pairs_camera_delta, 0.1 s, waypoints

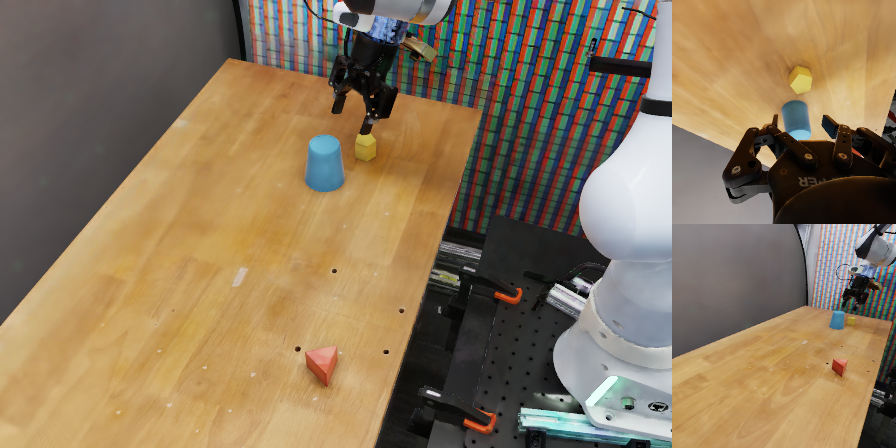R 27 -188 1168, -28 81 52, 64 56 -52, 74. Camera 822, 0 -68 -73

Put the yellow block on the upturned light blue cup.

position x=+23 y=-13 z=+8 rotation rx=+11.4 ry=+8.9 rz=-10.4 grip=-2
